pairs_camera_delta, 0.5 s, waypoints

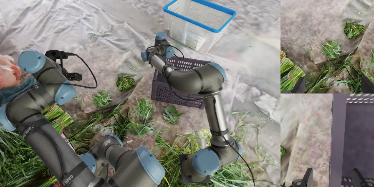R 137 -220 1336, -1 57 83, 98 18 -11, 66. L -356 -71 801, -3 9 100, 100 -2 3, 88. Camera 1237, -1 -56 -83

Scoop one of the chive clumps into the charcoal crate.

R: position x=-27 y=-41 z=-86 rotation rx=+0.4 ry=-0.3 rz=+0.2 grip=+22
